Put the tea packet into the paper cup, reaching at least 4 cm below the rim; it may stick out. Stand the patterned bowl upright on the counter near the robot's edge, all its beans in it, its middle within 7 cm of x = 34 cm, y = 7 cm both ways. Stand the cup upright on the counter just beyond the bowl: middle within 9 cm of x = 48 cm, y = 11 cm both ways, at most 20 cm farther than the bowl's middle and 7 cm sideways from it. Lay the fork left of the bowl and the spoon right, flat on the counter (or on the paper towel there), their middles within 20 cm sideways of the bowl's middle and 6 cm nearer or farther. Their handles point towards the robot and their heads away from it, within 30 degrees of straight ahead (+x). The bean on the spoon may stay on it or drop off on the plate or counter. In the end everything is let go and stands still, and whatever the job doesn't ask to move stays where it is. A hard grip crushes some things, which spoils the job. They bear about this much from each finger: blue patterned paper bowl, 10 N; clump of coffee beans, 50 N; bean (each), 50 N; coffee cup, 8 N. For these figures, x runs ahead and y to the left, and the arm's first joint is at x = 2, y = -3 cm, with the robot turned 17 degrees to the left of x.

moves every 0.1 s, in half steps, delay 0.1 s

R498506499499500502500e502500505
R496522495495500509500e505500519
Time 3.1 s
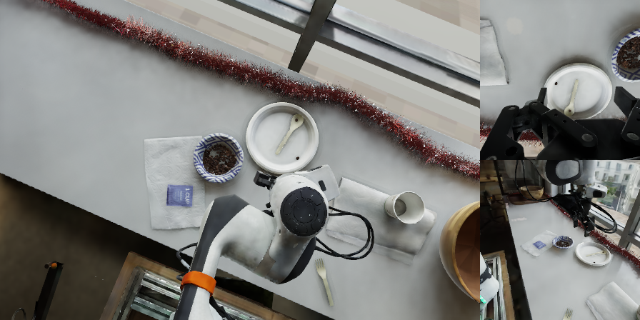C585 R529712253505599513407500537087e475605146

R491544491491498520500e514500537
R483570486488496534500e525504562
R476588485486494545500e537508582
R470600492490494556500e552514600
R460602505495494566500e569522611
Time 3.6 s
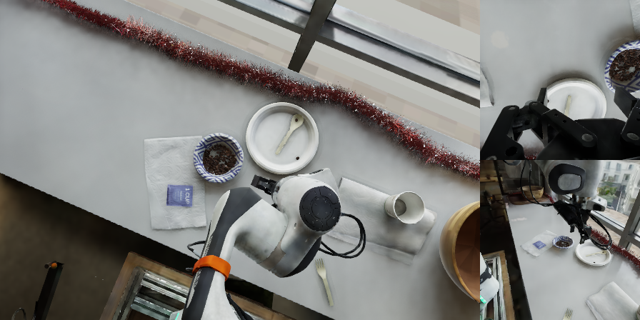C585 R525723250489599508408487537087e478605153

R454598520503494573500e583532615
R451588535514496574500e594540611
R455574548524498573500e601548602
R459556562532502570500e606554586
R468538569538506564500e603556571
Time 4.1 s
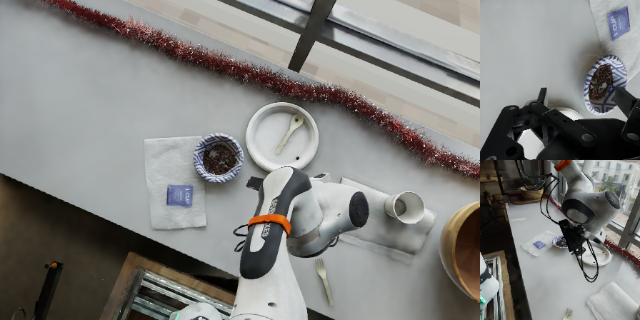C585 R514741251448584512423447535087e491610170

R479522571538508555500e593554554
R490510563534508542500e579546539
R497500551526506531500e557536525
R500492537518502517500e535522515
R502488526512500511500
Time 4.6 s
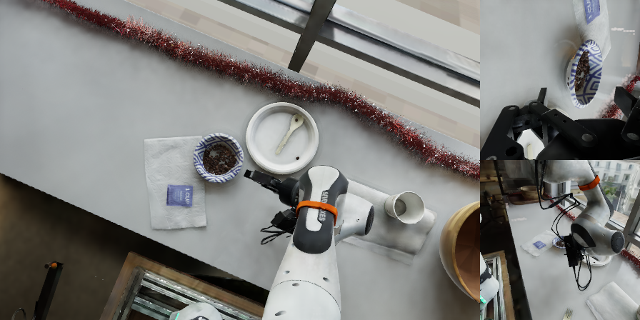C585 R510747260428562529444422527087e504618179

R501484519508498507500
R501484514507498504500
R502486513507500504500
R501486510507500504500
R503490506
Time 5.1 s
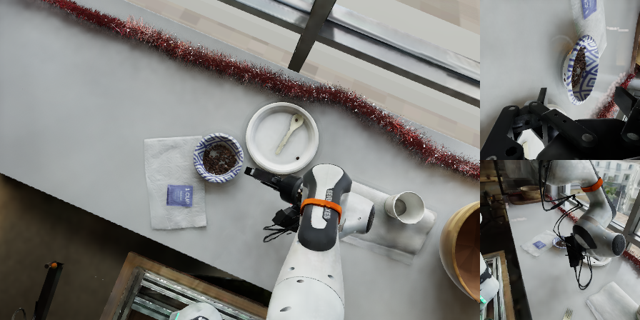C585 R510746262426560531445420525087e506619179

R503494504
hold
hold
hold
hold
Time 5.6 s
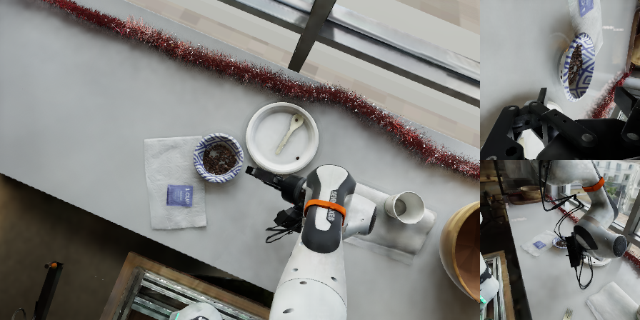C585 R511745263426558532446419523087e506619179

hold
hold
hold
R500500500498500499460
R500500500498500499460
R500500500498500499460
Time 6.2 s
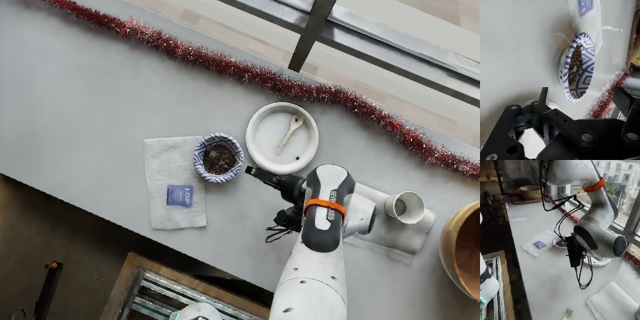C585 R511745263425558532447419523079e507619179

R500500500498500499460
R484524507498500499460
R468548517498500499469
R458566522498500499479
R462566520499500497488
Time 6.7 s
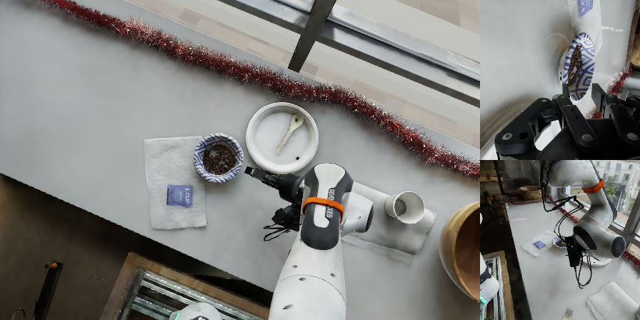C585 R508747264425558532447418523030e507620180

R463560518
R470548517
R474540518
R478534515
R482528513
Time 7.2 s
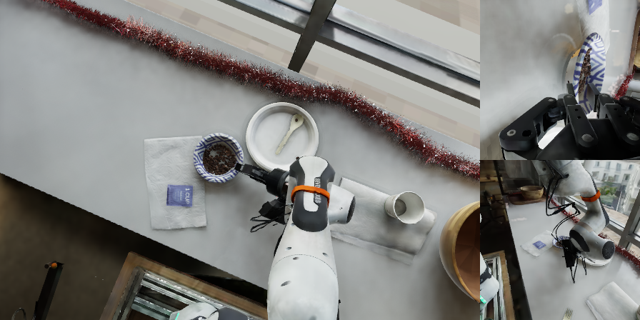C585 R501756267424557531448418524023e509624186

R485526510
R488524509
R489524508
R489524508
R490522506
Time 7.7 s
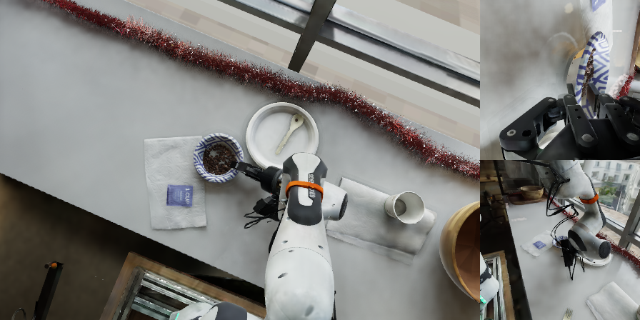C585 R497759269424557531448418524023e510625187

R494518506
R498516503
R501514503
R501512503
R501512503
R501512503
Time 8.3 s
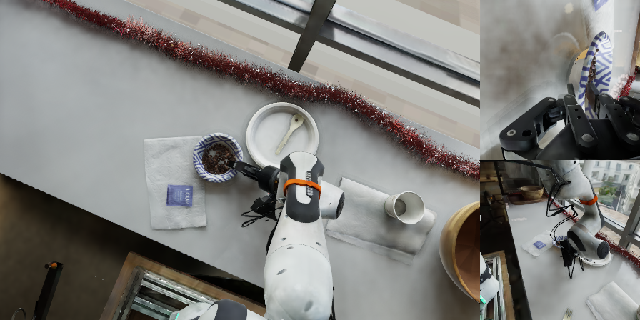C585 R496760269424557532448418524023e510626188

R499510502
R500506500
hold
hold
hold
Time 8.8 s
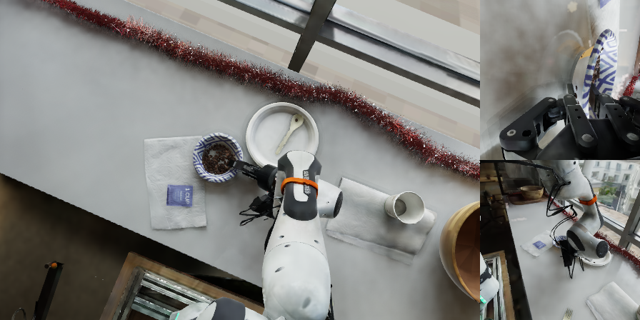C585 R496761270426559532446419524023e509626189

hold
R500500496
R500500496
R500500496
R500500496
R500500496
hold
R500500496
R500498496500500500489
R500498496500500500489
R499498497500500500492
hold
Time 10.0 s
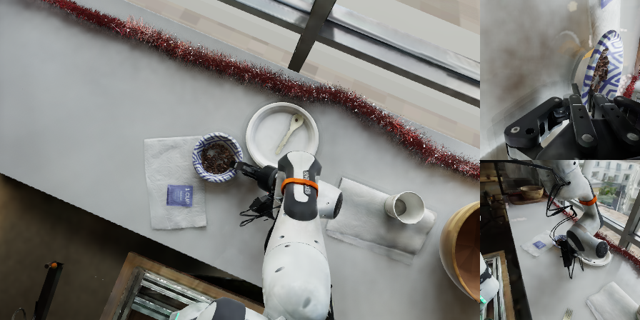C585 R496762269426559532446419524012e509626189

R496478503
R491460504
R490440506498500499500
R486420504497500498500
R486430501
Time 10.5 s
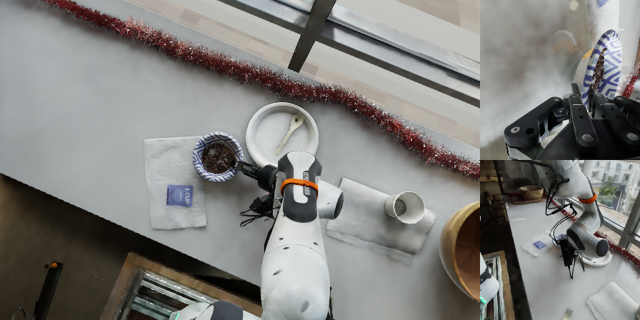C585 R497759270426559532445419523012e508625188

R486446497
R486466492
R486480492494498503500
R486486492495498504500
R490488494
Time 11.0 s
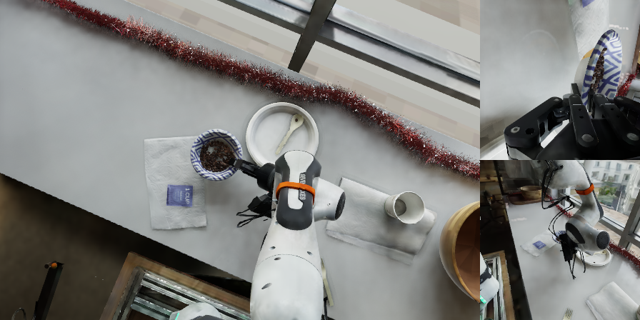C585 R496753270427560533445420523012e504621185

R495490497
R499494497
R501496498
hold
hold
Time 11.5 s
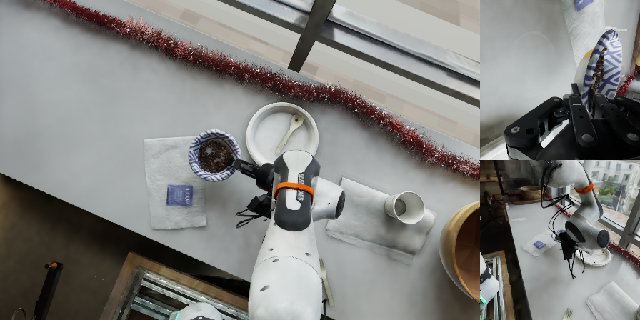C585 R495751270426560531445420524012e504620184

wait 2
R515504474500486500500
R527506447498470499500
R534506448500472500500
R544504445503468499500
R549506440504462500500
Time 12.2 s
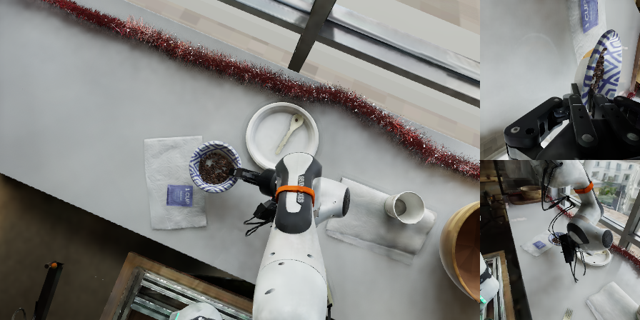C585 R497752262424561520442421519012e505620183

R542508453506466501500
R546512450506462501500
R549516445508458502500
R542518457508462502500
R544520454507460504500
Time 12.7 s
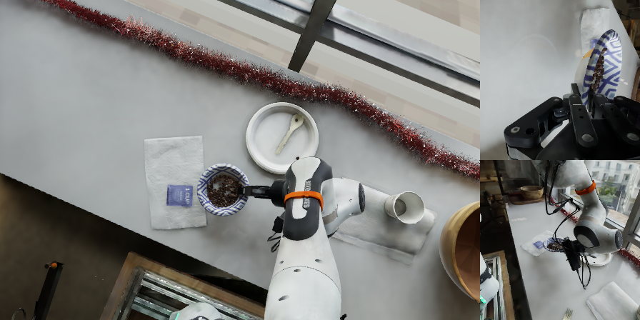C585 R503751248422563501437422506012e507621182

R548520447507456504500
R541518459507464504500
R544520458507464504500
R543520460509464505500
R540520461508464507500
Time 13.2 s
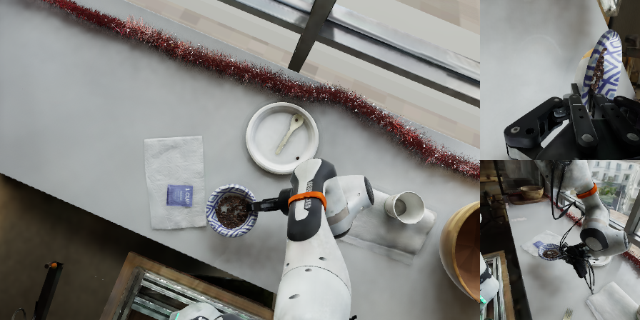C585 R510753236425564483437423492012e509622183

R532518475508472507500
R527524485508478507500
R523530492508482507500
R522532494508484507500
R519530499506488506500
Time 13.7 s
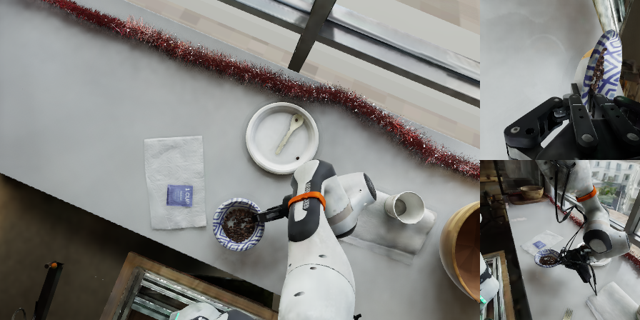C585 R514754229428564473438423482012e511623184

R516530504506492506500
R515532510506494506500
R513534514508494507500
R513536514508494507500
R515536515509494505500
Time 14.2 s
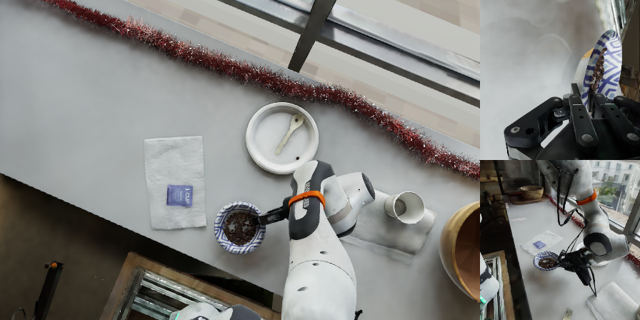C585 R514757227428563470440422481012e512625185

R515532515507496504500
R514526517508496502500
R514524517508496502500
R514522517508496502500
R514522517508496502500
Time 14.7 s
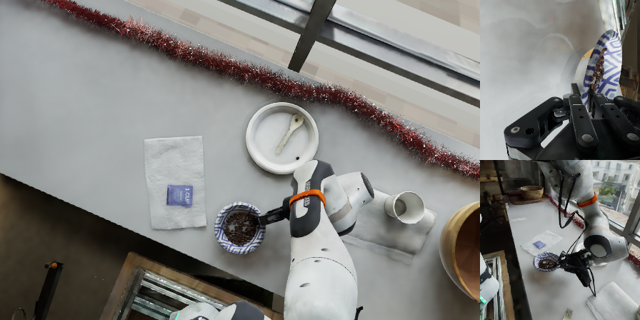C585 R514758227428562470441422481012e513626186

R512520516508498502500
R508518511
R503510506
R500504504
R498498503
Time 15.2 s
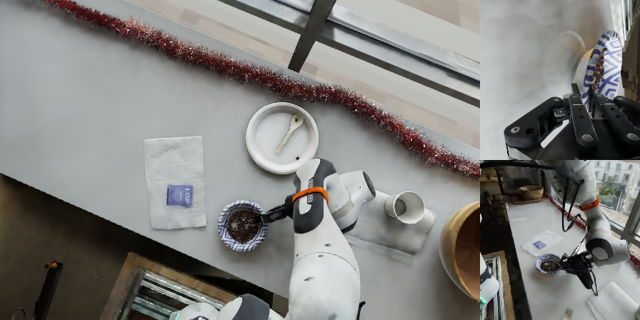C585 R516762228428563470442422477012e515629187

R496496503
R496494503
R496496503
R496496503
R496496503
R497496501
R497496501
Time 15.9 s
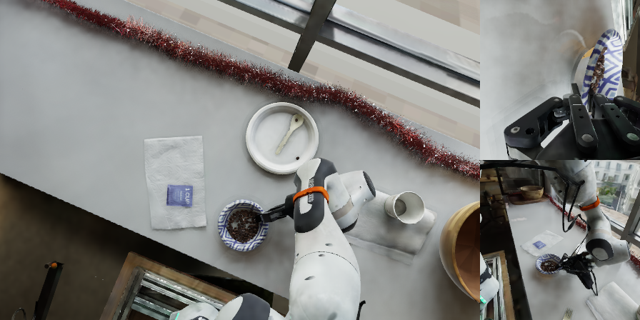C585 R516762229428562471442422477012e515629187

R498496499
R498496499
R499496497
R499496497
R499498497
R497498496
R497500496
R497500496
R496500495
R497500496498500499512
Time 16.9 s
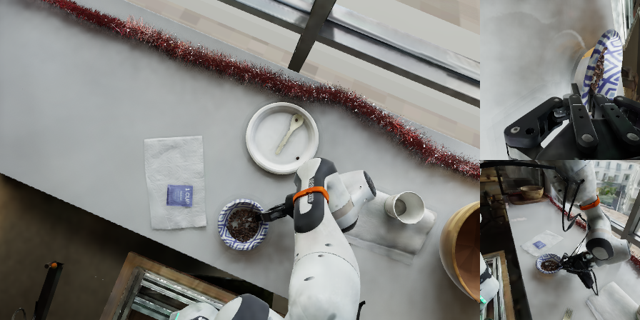C585 R516761229428563471442422477012e515629187

R497498496500500500512
R498498499500500500509
R500500500
hold
hold
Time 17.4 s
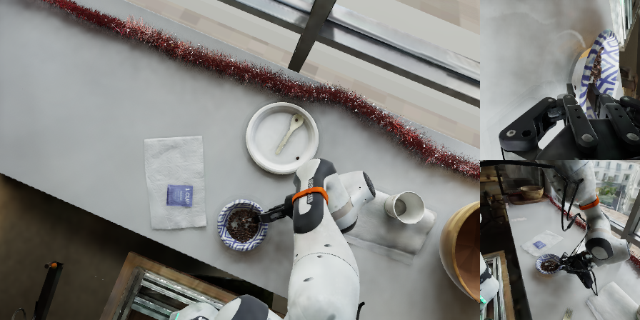C585 R516761229428563471442422477024e515628187

hold
R538474514498500499500
R576444528497498496500
R601438533492494486500
R613442531486488476500
R596460521481486476500
R591474518478480470500
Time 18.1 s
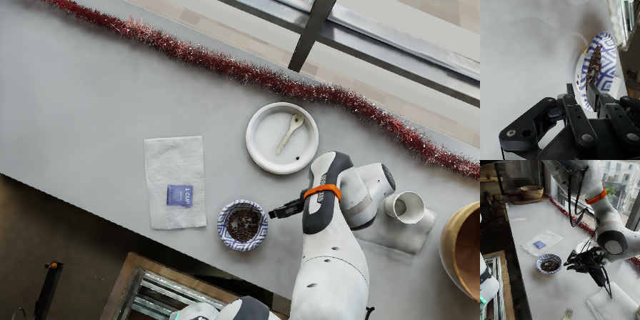C585 R528754233433568470436427476024e514628187

R592482515474478465500
R574492511477482471500
R580492512477482471500
R590496511476480466500
R578500509478484474500
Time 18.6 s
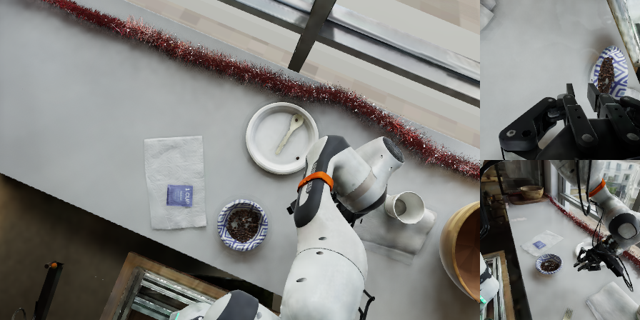C585 R542749236452577457425439474024e512628190

R583500512478482470500
R592498515478478465500
R608496516477474460500
R612494521477472455500
R614494525477470455500
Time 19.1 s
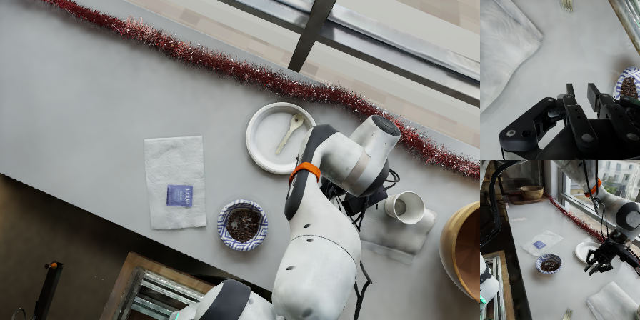C585 R556746238477580445418454467024e510630194

R613496526480470454500
R615500527482470454500
R617502528484468455500
R617500528484466455500
R614500529484466455500
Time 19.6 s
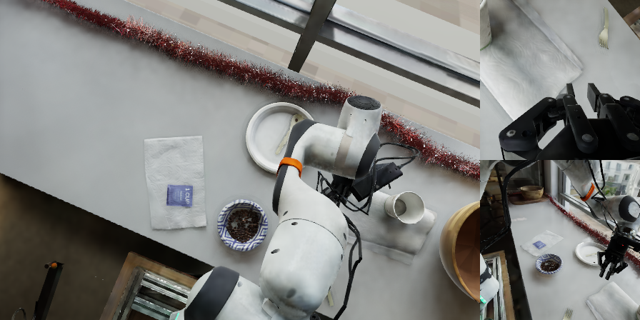C585 R574743241511576436416473453024e507632198

R614498529487464454500
R612498530489464455500
R583504523491474467500
R573506517491476470500
R567506515492476473500
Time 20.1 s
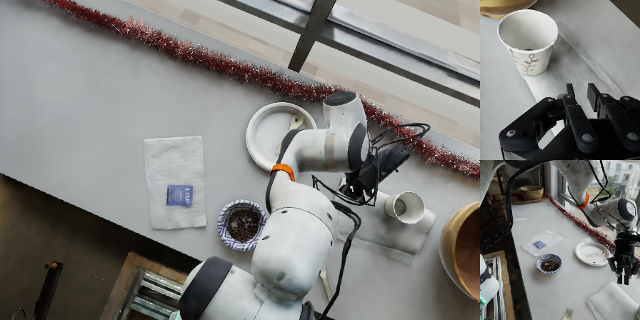C585 R591740245542566438423488437024e505634202

R567504515492476473500
R550508509494484478500
R543508510495486481500
R540510511495486481500
R540510511496486482500
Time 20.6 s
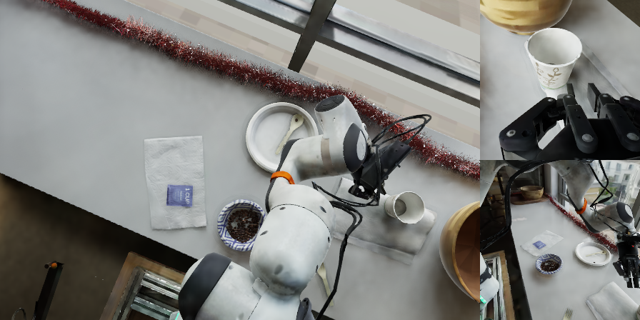C585 R600739246556559441430495429024e504635203

R535510510495488484500
R534510510497488485500
R534510510497488485500
R534510510497488485500
R529512509498490487500
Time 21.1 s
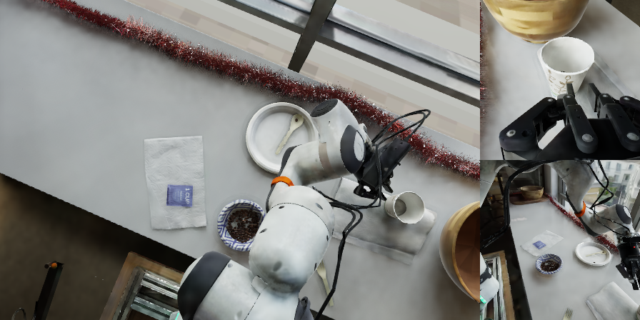C585 R604738247563554445435498424024e504635203

R523514508497494489500
R517514507498496492500
R514514508499496493500
R514514508499496493500
R515514506499496493500
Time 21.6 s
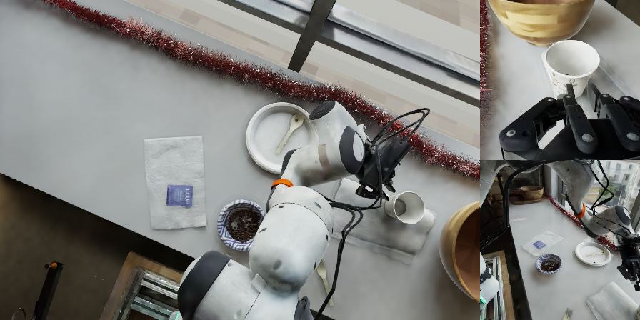C585 R606738248566552446437499422024e504636203

R511514504498498495500
R508510502
R507504504
R506498506
R505494507
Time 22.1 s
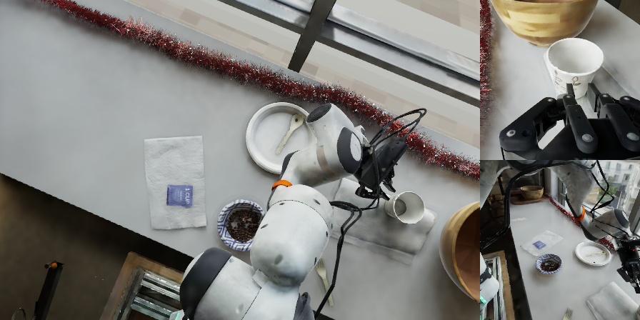C585 R607740247568550446438500422024e504637204

R503496506
R503498504
hold
hold
hold
